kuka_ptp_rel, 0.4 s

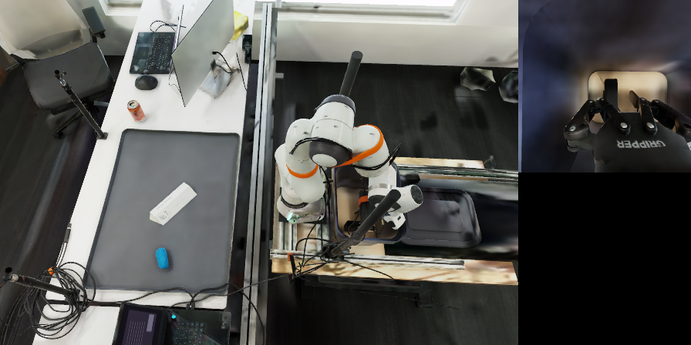R joints 31 3 135 -157 -7 134 -8, 286 -78 76, -36 3 -93, 0 100 3, 55. Camera -118 -581 1463, -3 46 -89, 100 6 0

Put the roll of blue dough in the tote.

PTP_REL {A1 -1.58, A2 10.95, A3 3.51, A4 7.17, A5 -4.24, A6 -15.72, A7 4.73}
GRIP(54.2)
